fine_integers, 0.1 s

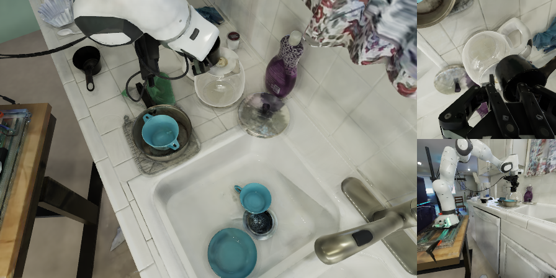R 737 155 384, 33 34 -88, -13 94 32, 26. Camera 713 -328 896, 3 45 -89, 100 -6 0
73660,15502,38427,-971,27380,4829,2595

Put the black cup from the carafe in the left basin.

74377,15707,38715,-907,27162,4727,35
